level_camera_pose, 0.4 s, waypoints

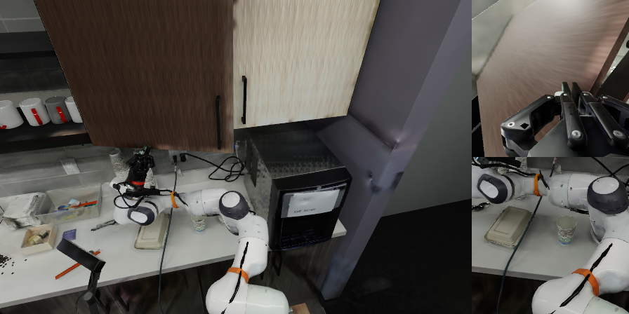R -363 613 867, 38 -85 38, 53 53 66, 10. Camera 1235, 0 60 80, 100 0 0
R409653467538415538553553566010

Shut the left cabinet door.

R410653482533416543552554566010
